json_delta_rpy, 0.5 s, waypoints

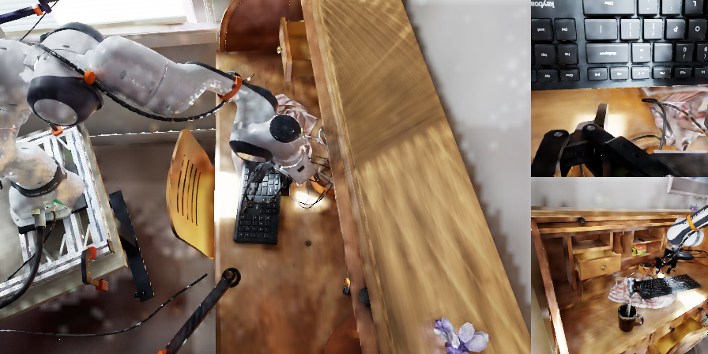R 659 -284 55, 12 10 -99, 52 84 15, 88. Camera 391 -693 1015, 19 41 -89, 90 -44 -1

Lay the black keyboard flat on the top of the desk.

{"arm": {"position": {"x": 8.9, "y": -2.8, "z": -43.1}, "rotation": {"roll": 0.0, "pitch": -1.2, "yaw": 1.0}, "grip": 1.00}}
